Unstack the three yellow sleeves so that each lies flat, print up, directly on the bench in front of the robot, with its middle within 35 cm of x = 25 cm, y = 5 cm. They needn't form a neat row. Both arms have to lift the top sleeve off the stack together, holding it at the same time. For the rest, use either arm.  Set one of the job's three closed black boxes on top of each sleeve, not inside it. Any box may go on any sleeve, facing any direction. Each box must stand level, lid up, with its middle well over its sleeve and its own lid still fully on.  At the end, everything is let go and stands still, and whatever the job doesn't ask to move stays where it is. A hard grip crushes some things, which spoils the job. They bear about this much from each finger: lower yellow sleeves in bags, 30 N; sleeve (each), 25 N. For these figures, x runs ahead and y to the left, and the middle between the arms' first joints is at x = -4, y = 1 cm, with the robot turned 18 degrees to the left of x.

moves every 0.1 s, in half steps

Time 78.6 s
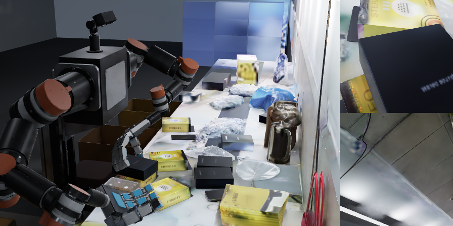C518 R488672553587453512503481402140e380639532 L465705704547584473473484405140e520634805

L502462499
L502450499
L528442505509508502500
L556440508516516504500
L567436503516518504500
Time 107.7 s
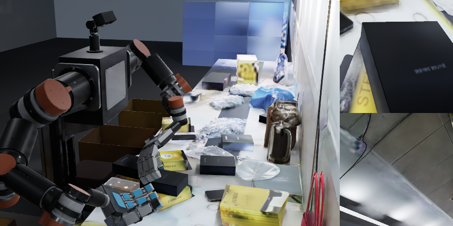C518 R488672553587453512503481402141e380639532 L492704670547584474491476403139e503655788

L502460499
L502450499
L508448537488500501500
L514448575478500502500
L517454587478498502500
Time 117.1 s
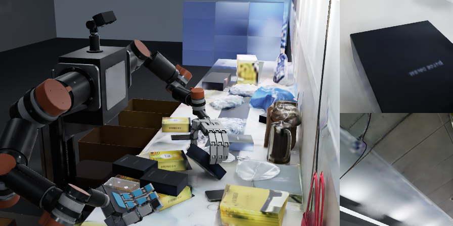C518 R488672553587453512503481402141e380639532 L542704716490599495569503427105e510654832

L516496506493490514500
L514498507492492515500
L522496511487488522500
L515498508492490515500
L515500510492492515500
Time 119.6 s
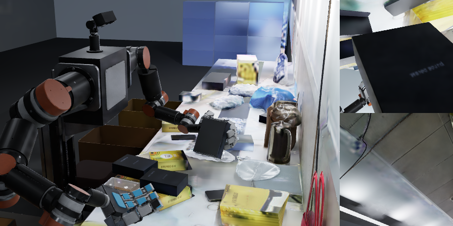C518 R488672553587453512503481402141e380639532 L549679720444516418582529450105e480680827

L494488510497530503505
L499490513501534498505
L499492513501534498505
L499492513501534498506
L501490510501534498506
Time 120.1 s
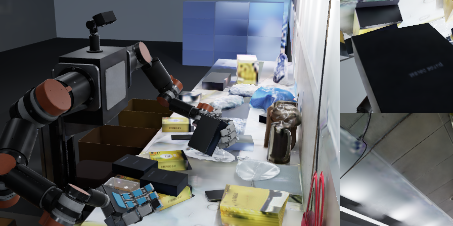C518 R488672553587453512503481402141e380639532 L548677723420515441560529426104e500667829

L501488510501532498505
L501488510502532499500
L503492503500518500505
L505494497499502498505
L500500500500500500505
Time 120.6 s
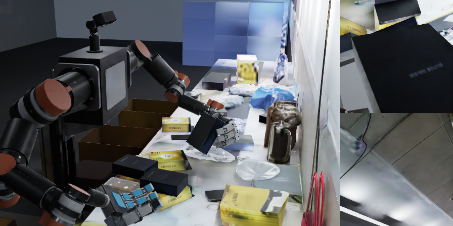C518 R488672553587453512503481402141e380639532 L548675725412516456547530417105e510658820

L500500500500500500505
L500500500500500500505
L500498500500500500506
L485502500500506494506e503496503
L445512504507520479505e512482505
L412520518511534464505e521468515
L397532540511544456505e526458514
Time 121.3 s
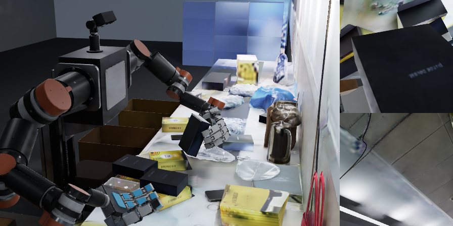C518 R488672553587453512503481402141e380639532 L533679728410537476535526410104e512654821

L407534556509542456505e526454514
L431530560509534464505e523458517
L462520543506522478505e513474509
L488506516502508491505e504492499
L500500500500502500506
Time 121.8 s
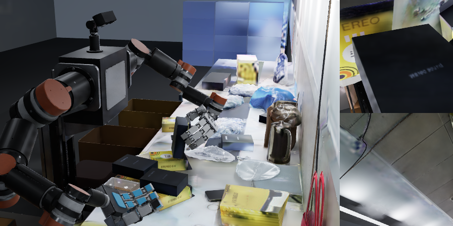C518 R488672553587453512503481402141e380639532 L520685738418557497520524405104e517646824

L500500500500500500506
L500500500500500500505
L501502502500500500505
L499498498500500500505
L498500501500500500505
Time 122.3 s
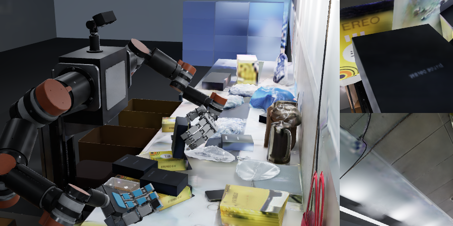C518 R488672553587453512503481402141e380639532 L520684738418558497520524405104e517646824

L500500500500500500505
L500502500501500502506
L502500499500500500506
L500500500500500500505
L500500500500500500505
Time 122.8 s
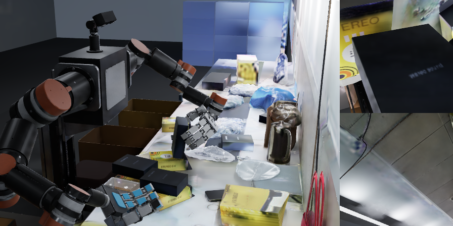C518 R488672553587453512503481402141e380639532 L520684738418557497520524405104e517646824

L500500500500500500505
L500500500500500500505
L500500500500500500505
L500500500500500500505
L500500500500500500505
L504512501501500487505
L506522500501500473505
L504516501501500479505
L505510503503500479505
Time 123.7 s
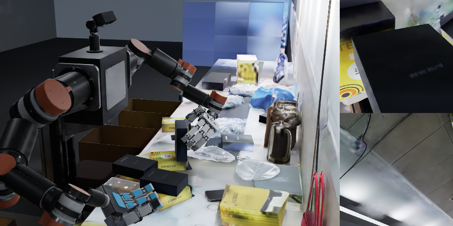C518 R488672553587453512503481402141e380639532 L521688738429570497524521405104e517645826

L506510500502500468505
L492504500500506469505
L477498500500510471505
L484498500501508481505
L482498503500510484500
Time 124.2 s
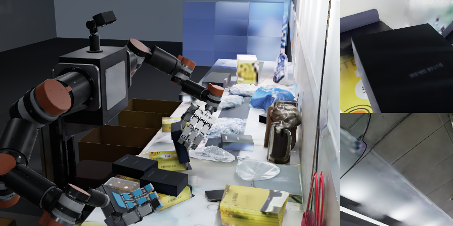C518 R488672553587453512503481402141e380639532 L518689738449586501522515404105e518640833

L475498500499514473505
L484498500499508482505
L484498502499510482500
L476500504497516474500
L485498504498510484500
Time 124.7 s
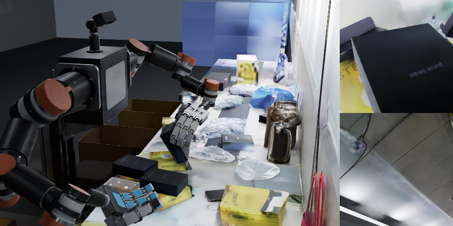C518 R488672553587453512503481402141e380639532 L513689738468595505514509401104e519637836

L485500506498510484500
L479504508495516474500e496502509
L478504510495520472500e496504509
L476504511493520473500
L478506512491518473500
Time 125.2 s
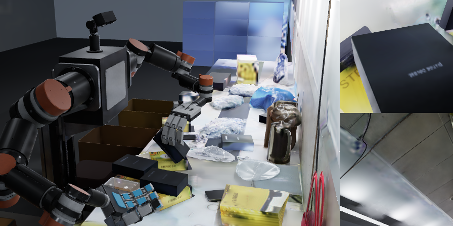C518 R488672553587453512503481402141e380639532 L507690741493600502498502400104e518636839

L481508515491520473500
L482510517491520475500
L484512517489518476505
L490506511494510487505e492512510
L490508511494510485505e490514511
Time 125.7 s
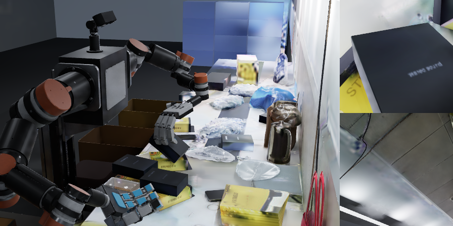C518 R488672553587453512503481402141e380639532 L503692745514599493482496402104e517636842

L489514513487516476505
L488516518486518477505
L490518517485518475505
L492520517485516475505
L492522515483516476505
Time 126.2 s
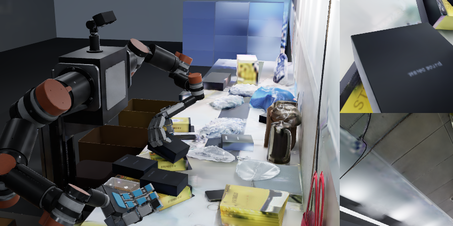C518 R488672553587453512503481402141e380639532 L501697749534591476466488407104e515638846

L492522515482514478505
L493524514482512480505
L496516509491506488505
L496516509491504488505
L497522511482506480505
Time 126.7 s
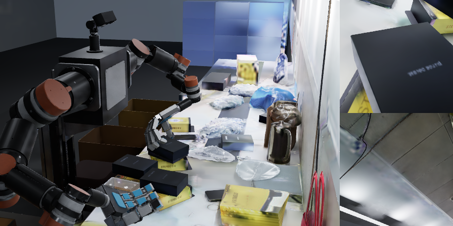C518 R488672553587453512503481402141e380639532 L500703752548577457453482414104e511640852

L496518509488506487505e494492516
L497510505497502497505e505486503
L501506502499500498505
L503504503500500500538
L503500505500500500538
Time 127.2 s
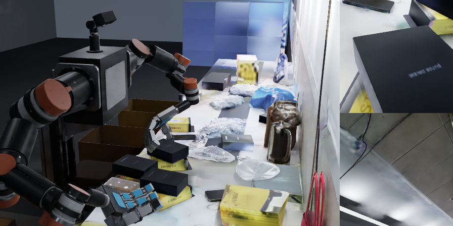C518 R488672553587453512503481402141e380639532 L500705753550573454451480415125e510639853

L503500503500500500521
L502500501500500500511
L500500500500500500505
hold
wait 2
L500488500
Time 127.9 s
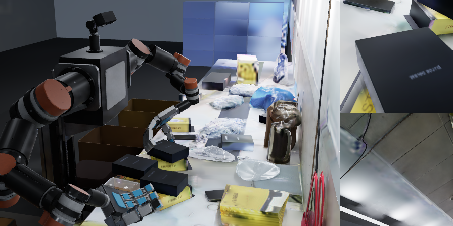C518 R488672553587453512503481402141e380639532 L500704753550573454451480415139e510638854

L500476500
L502460499e510464508
L502448499e513456509
L490444523512502507500
L479442545523506517500
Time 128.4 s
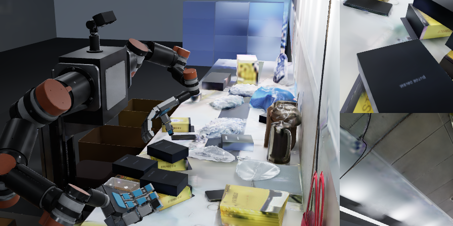C518 R488672553587453512503481402141e380639532 L498693756547577457451483415139e512630856

L480440549526506518500
L480440549526506518500
L480440549523506517500
L480440547523506517500
L490466525513504509500e499500502
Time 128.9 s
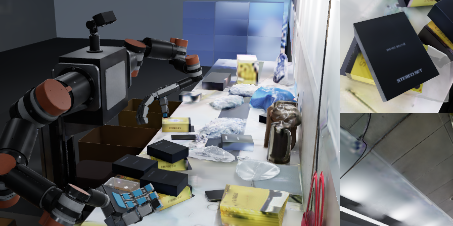C518 R488672553587453512503481402141e380639532 L491676770528593477447495415140e514618857

L502494501e496516501
hold
hold
hold
hold
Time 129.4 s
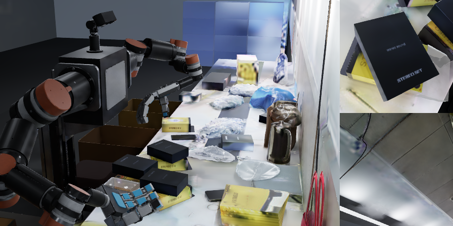C518 R488672553587453512503481402141e380639532 L492676770528593477447495415140e514620857

hold
hold
hold
hold
hold
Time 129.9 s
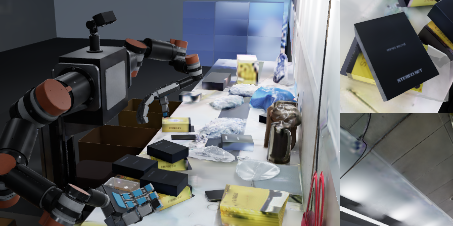C518 R488672553587453512503481402141e380639532 L492676770528593477447495415140e514620857

hold
hold
hold
hold
hold
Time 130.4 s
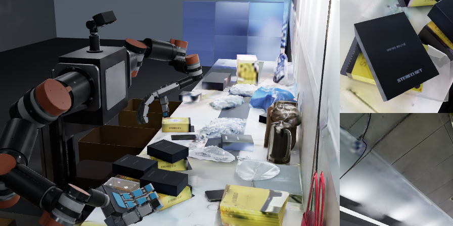C518 R488672553587453512503481402141e380639532 L492676770528593477447495415140e514620857

done
